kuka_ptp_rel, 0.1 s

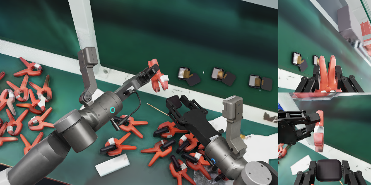R joints 47 52 -79 -109 82 -3 -5, 456 3 142, 61 77 -22, 66 -64 -40, 40. L joints -8 32 26 -118 -98 6 35, 514 88 168, 85 -42 -31, 3 -55 84, 23. Camera 111 3 1049, 35 10 -93, 28 -96 0

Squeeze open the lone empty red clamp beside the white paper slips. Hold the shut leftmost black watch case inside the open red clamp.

R: GRIP(24.5)
L: PTP_REL {A1 -0.07, A2 -0.55, A3 0.24, A4 0.44, A5 0.37, A6 -0.36, A7 -0.42}
L: GRIP(4.5)
